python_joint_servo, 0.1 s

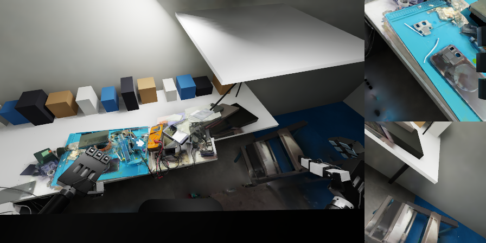R joints 64 -58 -122 -106 83 -111 -49, 298 -490 257, 62 20 -76, -19 98 10, 114, tips -112 -40 144, -161 -173 131, -136 -196 130, -110 -215 123. L joints -21 -101 -108 135 -126 -14 -25, 276 365 98, -12 45 -88, 93 35 5, 80, tips -111 54 139, -133 142 135, -109 164 136, -83 182 129. Torso joints 54. Base. Camera 44 4 787, 63 -2 -78, -2 -100 1
right.servo_j([1.110, -1.016, -2.126, -1.855, 1.457, -1.938, -0.850])
right.gripper.move(0.114)
right.move_thumb(-0.112, -0.040, 0.144)
right.move_index(-0.161, -0.173, 0.131)
right.move_middle(-0.136, -0.196, 0.130)
right.move_ring(-0.110, -0.215, 0.123)
left.servo_j([-0.364, -1.754, -1.890, 2.362, -2.194, -0.242, -0.430])
left.gripper.move(0.080)
left.move_thumb(-0.111, 0.054, 0.139)
left.move_index(-0.133, 0.142, 0.135)
left.move_middle(-0.109, 0.164, 0.136)
left.move_ring(-0.083, 0.182, 0.129)
torso.move(0.054)
base.move(0.000, 0.000, 0.000)

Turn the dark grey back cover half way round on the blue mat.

finish()
